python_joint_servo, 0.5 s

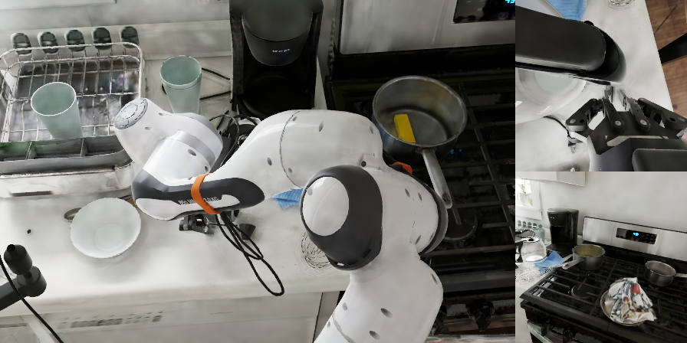R joints -35 43 69 -119 -60 107 -18, 487 185 14, -3 -33 -94, -99 10 0, 31. Camera -202 42 1183, 58 4 -82, 7 -100 0
arm.servo_j([-0.618, 0.748, 1.201, -2.078, -1.046, 1.867, -0.313])
arm.gripper.move(0.031)

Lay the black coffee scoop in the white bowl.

arm.servo_j([-0.614, 0.748, 1.198, -2.074, -1.046, 1.868, -0.314])
arm.gripper.move(0.000)
